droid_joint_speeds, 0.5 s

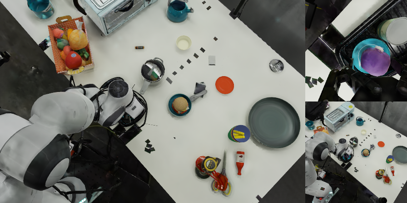R joints 9 20 -11 -145 10 164 48, 452 -27 36, 0 0 -100, 84 54 0, 87. Camera 306 -243 1179, 20 11 -97, 49 -87 0

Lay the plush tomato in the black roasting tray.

[0.14, -0.37, -0.05, -0.02, -0.25, -0.34, -0.06, 0.01]
